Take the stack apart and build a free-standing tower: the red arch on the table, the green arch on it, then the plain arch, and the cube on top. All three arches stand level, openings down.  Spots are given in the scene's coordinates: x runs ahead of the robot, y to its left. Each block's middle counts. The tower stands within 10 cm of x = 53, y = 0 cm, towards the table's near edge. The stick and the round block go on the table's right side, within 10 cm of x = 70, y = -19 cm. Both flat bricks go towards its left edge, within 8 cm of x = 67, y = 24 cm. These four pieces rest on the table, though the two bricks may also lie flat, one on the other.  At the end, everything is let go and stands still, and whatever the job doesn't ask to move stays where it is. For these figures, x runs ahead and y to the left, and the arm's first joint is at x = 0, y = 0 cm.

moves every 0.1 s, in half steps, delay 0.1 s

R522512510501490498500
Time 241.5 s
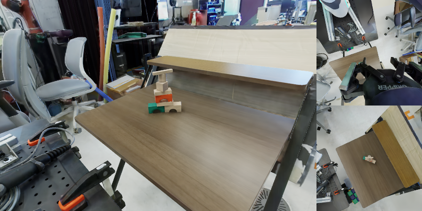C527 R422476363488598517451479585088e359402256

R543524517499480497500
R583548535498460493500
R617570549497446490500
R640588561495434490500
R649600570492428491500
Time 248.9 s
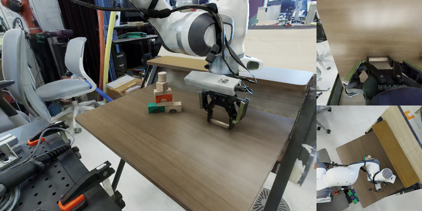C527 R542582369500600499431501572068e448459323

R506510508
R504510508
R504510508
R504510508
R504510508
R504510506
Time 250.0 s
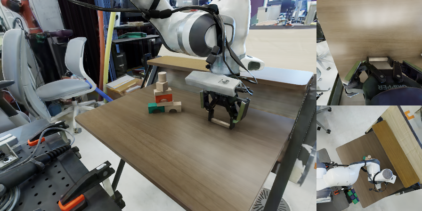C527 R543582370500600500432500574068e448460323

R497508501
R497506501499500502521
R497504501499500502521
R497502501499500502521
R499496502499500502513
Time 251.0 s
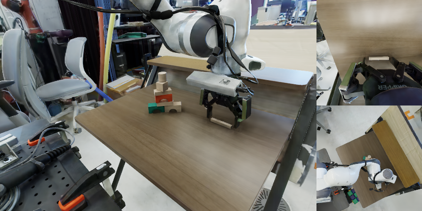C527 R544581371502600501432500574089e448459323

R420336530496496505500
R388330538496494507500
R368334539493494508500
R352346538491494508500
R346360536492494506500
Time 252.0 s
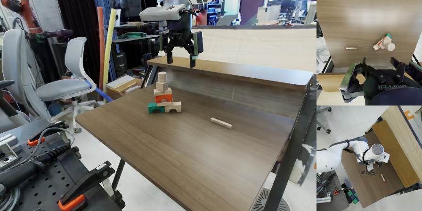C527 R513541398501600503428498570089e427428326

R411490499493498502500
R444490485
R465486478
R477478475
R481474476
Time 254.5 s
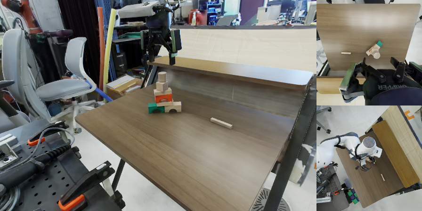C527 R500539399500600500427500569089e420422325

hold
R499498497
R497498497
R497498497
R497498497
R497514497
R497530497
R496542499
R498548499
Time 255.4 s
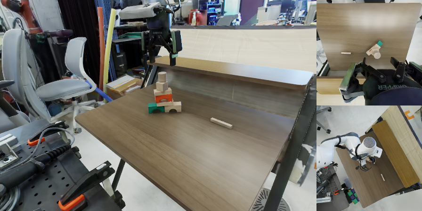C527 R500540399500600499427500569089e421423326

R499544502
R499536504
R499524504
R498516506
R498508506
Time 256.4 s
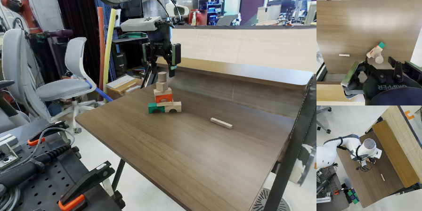C527 R500548398500600498427501569071e422426328

R498504506504500501460
R498504506504500501460
R497502503502500501460
R497500503502500501465
R497482501502500501472
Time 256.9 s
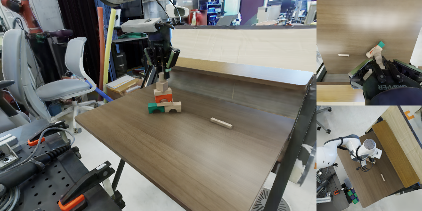C527 R500548399500600499428501569028e423426327

R498464499502500501472
R517454476500498500472
R535446453
R560470417
R578496389
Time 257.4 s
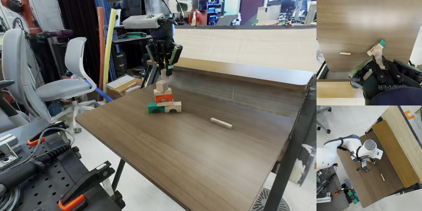C527 R504545397501600501428500569028e424425326

R584530372
R585554371
R583578383
R583594393
R575602410
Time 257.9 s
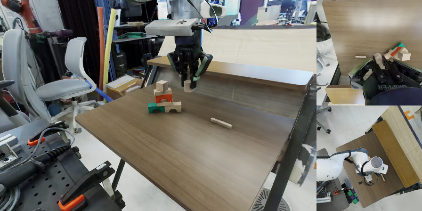C527 R520552374500600500428500569028e432427320

R572604425
R559594451
R548586472
R532570492
R520556505
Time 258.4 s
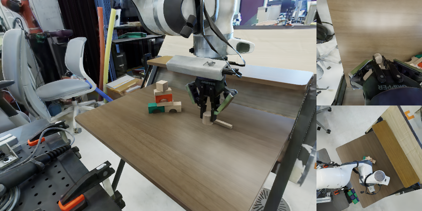C527 R530570360499600499428500570028e441438318

R514540509
R511530510
R510520508
R511514506
R511506506
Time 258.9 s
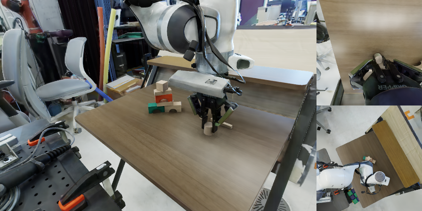C527 R531578360500600499428500569028e444444320

R509508505
R507508504
R508508503
R506506502
R506506502
R506506502
R504506501
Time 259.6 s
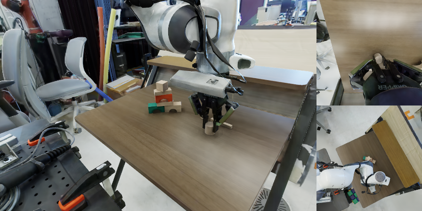C527 R532578360500600500427500569028e444444320

R502506501
R500506500
R500506500
R500506500
R498504499499500502540
R498504499499500502540
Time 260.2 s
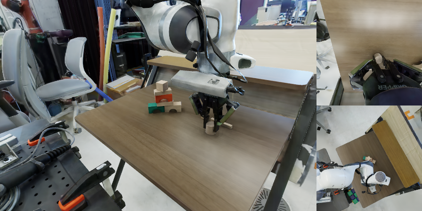C527 R533578361500600500427500569028e444445320

R498502499499500502540
R498496499499500502540
R500472500500500500540
R500450500500500500532
R487418513500498500523
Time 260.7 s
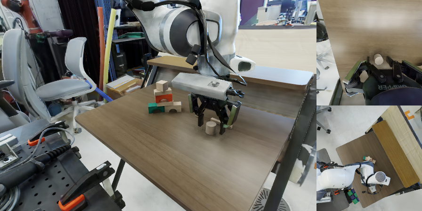C527 R533579361500600500427500569070e444445320

R472390520499498502514
R440366545499496504500
R409354562496494505500
R380358577494494504500
R364368582492496504500
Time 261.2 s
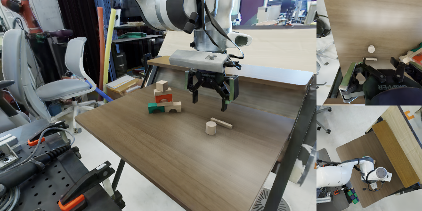C527 R531564371501600503425499566089e440438320

R356390582490496503500
R356408580490496503500
R370434565491498501500
R384454553491500501500
R409474530489500501500
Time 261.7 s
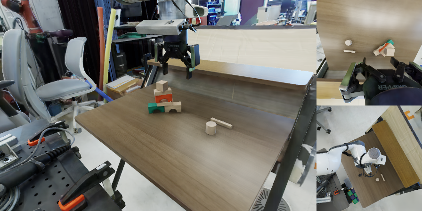C527 R509548394500600504422497563089e428427324

R430486512489502501500
R456488491489502501500
R474486478490504499500
R484484471490504499500
R487482470490502499500
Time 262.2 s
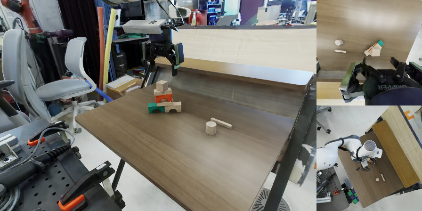C527 R500548401499600504422497562089e424426326

R487482470492502499500
R487482470492502499500
R486482474492502499500
R488482479
R489486488
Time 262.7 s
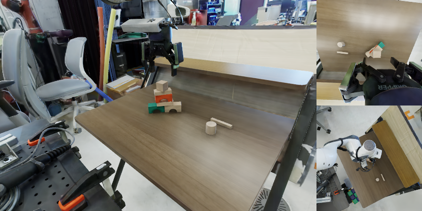C527 R500547398499600501422499563089e424425326

R493492496
hold
R499504502
R503506503
R505506504
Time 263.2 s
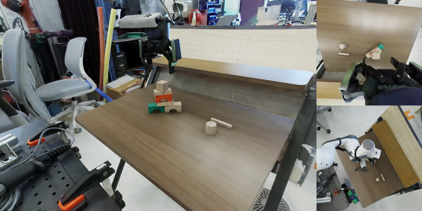C527 R498545397499600499422500563089e422423325

R505504504
R505504504
R504504506
R504504506
R504504506
R504504506
R504504506
R504504506
R504504506
R504502506
R505500504
hold
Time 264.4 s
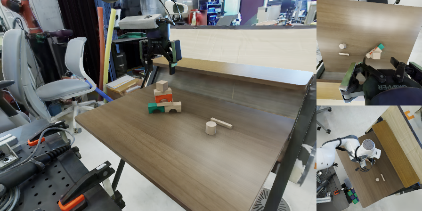C527 R498546397499600499422500563089e423423325

hold
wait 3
R500516500
R500532500502502501500
R502544501
R502550501
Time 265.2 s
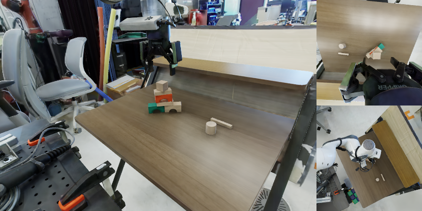C527 R499548397500600499422500563089e423424326

R501544503
R501534503
R501522504
R502512505
R502506507
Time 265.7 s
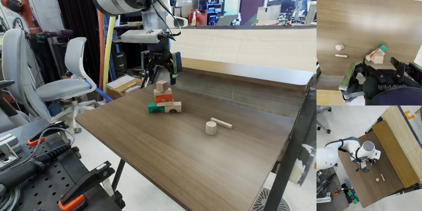C527 R499555396500600498422501563089e425428328

R502502507
R501502504504502501460
R501502504504502501460
R501502504504502501460
R501502504504502501460
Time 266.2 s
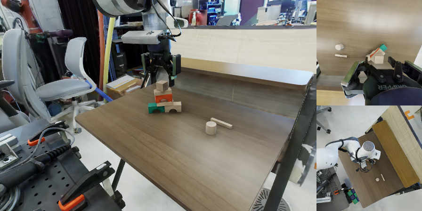C527 R499556397500600498422501563070e425428328

R499502504504502501460
R497500503502502501460
R497500503502500501460
R495500502500500500465
R496482501500504500470
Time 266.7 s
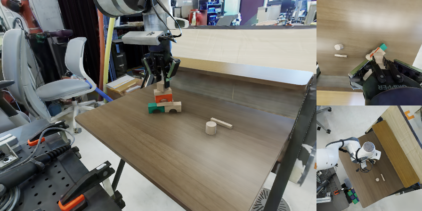C527 R499556397500600500423500564030e425428328

R498464499500508500470
R506450487500530500470
R514440473499552502490
R523450453497568501490
R525464439497576503490
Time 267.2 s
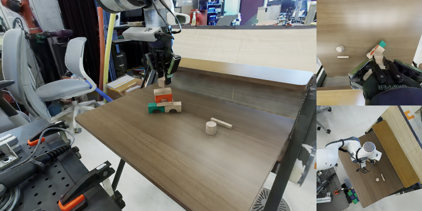C527 R502552397501600502434499575030e425427327

R525486433494578504490
R519502433494578504490
R516516436494580504490
R514526441494580504490
R515538450495580502490
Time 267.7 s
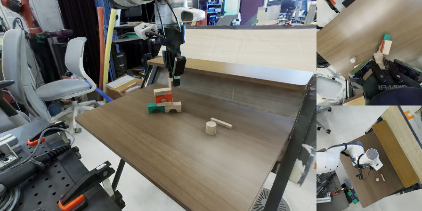C527 R509551387500600502478498598030e426426325

R517546455495580502490
R517552462496580501490
R518556466496580499490
R518558472494580498490
R516560478494580498490
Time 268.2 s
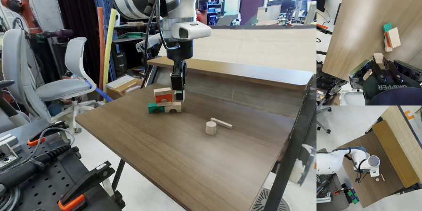C527 R512560380498600502529499596030e428431328

R516562484495580496490
R516562491495580496490
R512558496497560497490
R511554499497540497490
R510542501497520497490
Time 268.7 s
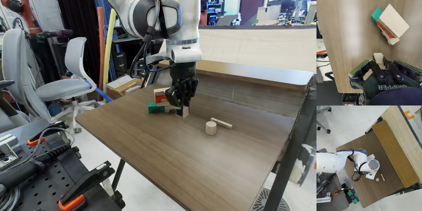C527 R513573377499600501569500573030e429437332

R510532501497510497490
R509520503497506497490
R508514503
R506506502
R506506502
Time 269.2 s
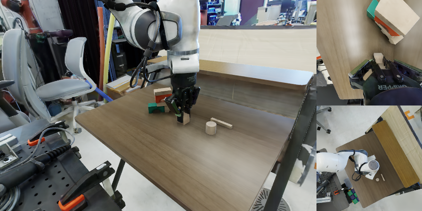C527 R514578377499600501573500568030e430442334

R504506499
R504506499
R504506499
R504506499
R504506499
R504506499
R503506499
R503506499
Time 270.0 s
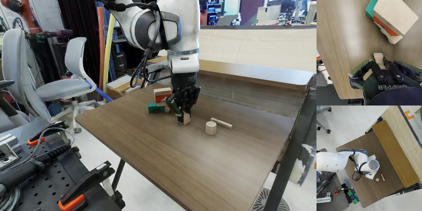C527 R514578377500600501574500567030e430442335

R501506498
R501504498498500499540
R501502498498500499540
R501502498498500499540
R501496498498500499540
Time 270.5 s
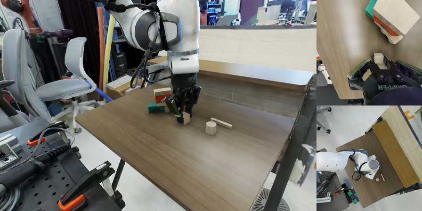C527 R514579377500600500574500567043e430442335

R500474500500498500540
R502452501500496500531
R497426503500474500521
R490402503499454502512
R476386509499436504500
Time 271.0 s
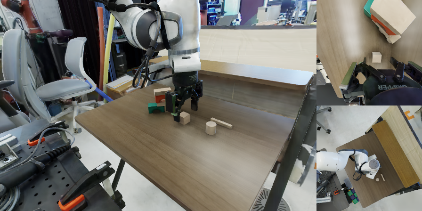C527 R516577378502600501570498571087e430442335

R463378509496426505500
R445384517496422507500
R430394525496420507500
R419414533496420507500
R415430538496420507500
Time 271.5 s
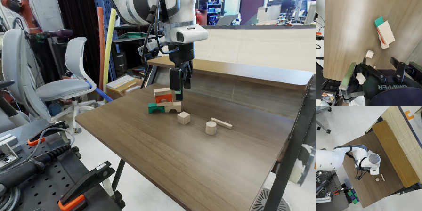C527 R514561386503600502535497594089e426434332

R414448542494420506500
R416462541494422504500
R428474530494440504500
R441480518494458504500
R460480499492476504500
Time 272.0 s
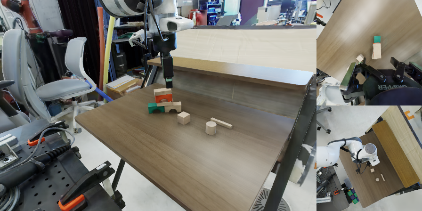C527 R503556398501600503493497600089e423430332

R475478485493484502500
R483478477493490502500
R486478474495490502500
R486478474495492502500
R485478476495492502500
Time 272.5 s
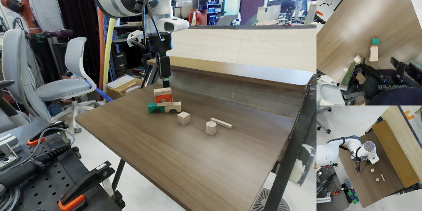C527 R500556400501600502488498599089e422430332

R486478478495494502500
R489478483
R493484489
R496494494
hold
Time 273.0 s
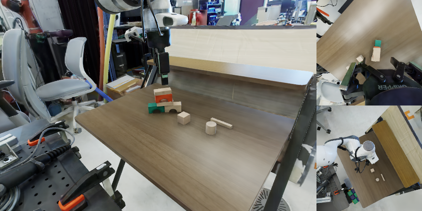C527 R499553397500600500485500599089e421427330

R499506502
R502508505
R504506506
R504504506
R507504504
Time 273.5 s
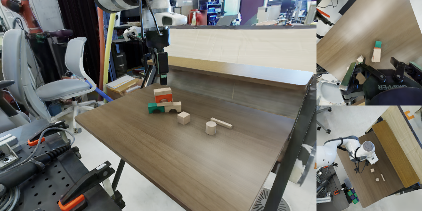C527 R498553397499600500484500599089e421427330

R507504504
R507504504
R507504504
R507504504
R506504506
R506504506
R505502504
R503502503
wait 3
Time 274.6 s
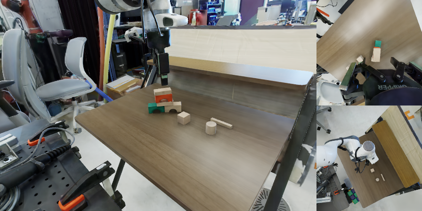C527 R498554397500600500484500599089e422428330

hold
R500516500
R498532499
R498540499
R497542501
R497534501
R496522505
R498512506
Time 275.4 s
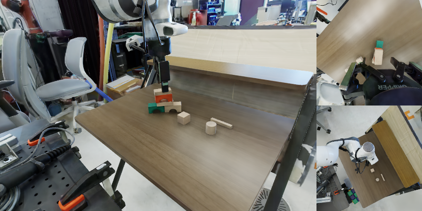C527 R499560396501600499484501599089e423430332

R498504506
R498500506504502501460
R496500505503502503460
R496500505503502503460
R496500505503502503460
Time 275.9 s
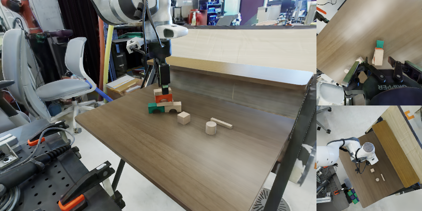C527 R499561397501600499484501599070e423431332

R494500504501502503460
R494500504501502503460
R495500502502500501460
R497500503502500501465
R498500499500500500473
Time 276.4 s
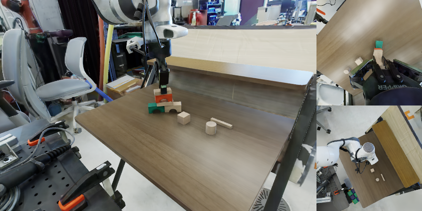C527 R499561397500600500485500599027e423431332

R498500499500500500473
R498480499500502500473
R497462501
R481450530500522500490
R462442555499542502490
R436462588497560501490
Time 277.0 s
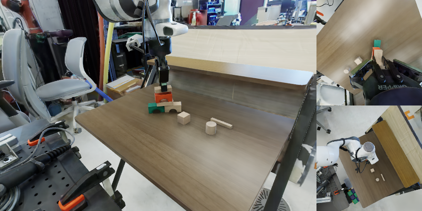C527 R499558400500600502491499600027e422431333

R420488610495572502490
R417520619495578502490
R424550622494580500490
R437574616492580499490
R447588611492580499490
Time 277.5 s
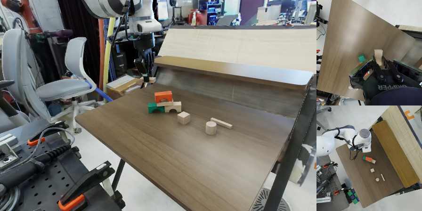C527 R483558421499600503536498593027e415435340

R463590595492574499490
R474586582494566498490
R490574554494546498490
R499564534494530498490
R507546515494516498490
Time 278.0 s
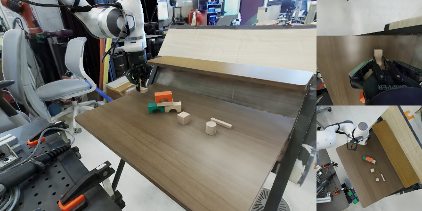C527 R473574437499600502570499571027e412452351

R510532508494508498490
R509520503
R506512502
R504508499
R503508497
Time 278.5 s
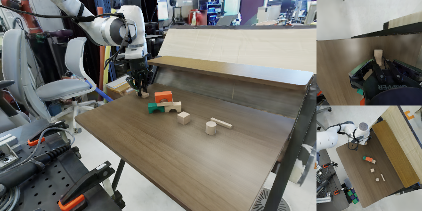C527 R474580439500600501573499568027e413459352

R503508497
R501508496
R501508496
R501508496
R502508494
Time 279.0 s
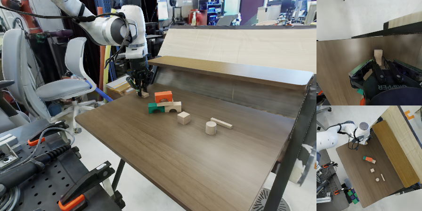C527 R474580439499600500574500568027e413460353

R502508494
R502508494
R502508494
R502506494498500499540
R502504494498500499540
R502502494498500499540
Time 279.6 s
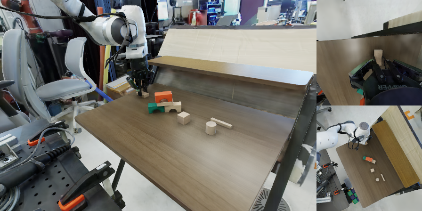C527 R474580439499600500574500568032e413460353

R501494498501500498540
R499470502501498498540
R499450504501496498533
R506422489503480499524
R512398470502462501514
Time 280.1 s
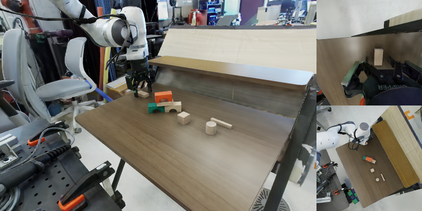C527 R475580438500600500573500568079e413460352

R529386434499442502505
R539382399497430501500
R547394370497422503500
R546406355497420503500
R543424352499418504500
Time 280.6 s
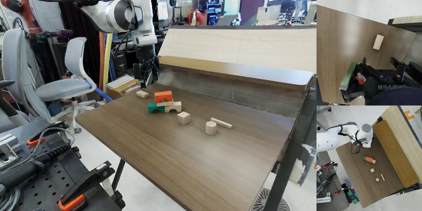C527 R486566428502600500546500589089e416449347

R539436355501416503500
R530450369503420503500
R526460382504426501500
R512468409503444499500
R503474431503460497500
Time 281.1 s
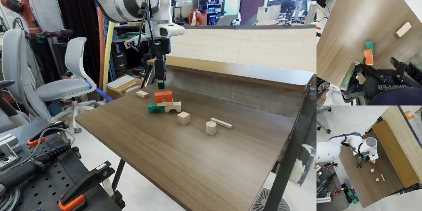C527 R499560404498600499504502600089e423436337

R488476462503474497500
R481476483503482497500
R479474493503486497500
R480474495504488495500
R483474494504490495500
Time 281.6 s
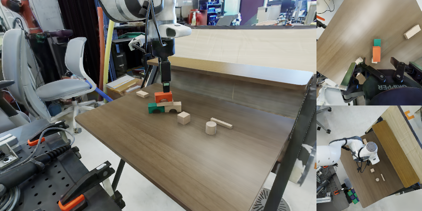C527 R501560399498600499494501600089e424433333

R484474492502490494500
R482476490501492498500
R486482487
R490492486
R496500488
